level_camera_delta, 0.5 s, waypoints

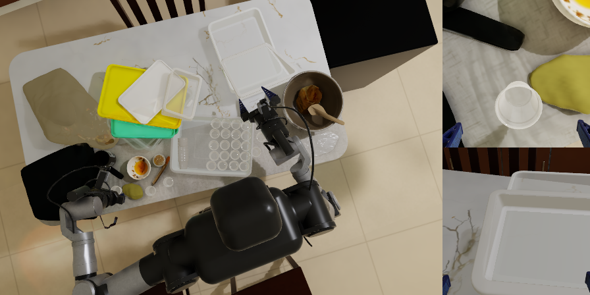R 121 1247 317, -45 29 84, 88 -2 48, 103. L -463 1328 -81, 4 98 20, 97 0 -22, 90. Camera 1410, 0 100 8, 100 0 0

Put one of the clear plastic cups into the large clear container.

L500534501500500500471
